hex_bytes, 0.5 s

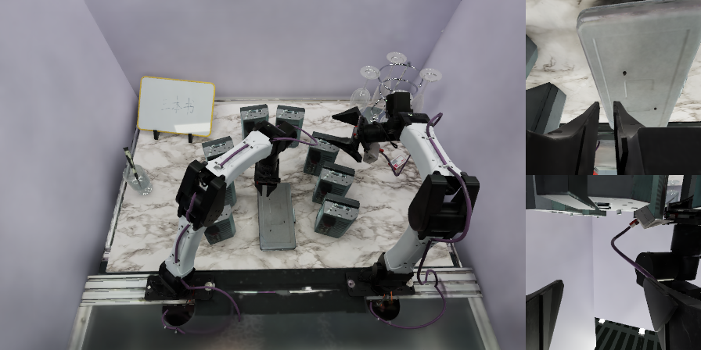R 223 698 562, -78 55 29, -31 6 -95, 86. L 11 845 425, -4 100 -1, 100 4 -6, 17. Camera 940, 1 87 50, 100 -1 0

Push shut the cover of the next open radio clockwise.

7FD8028287E27F38110CA7E18068848317B4808CFF
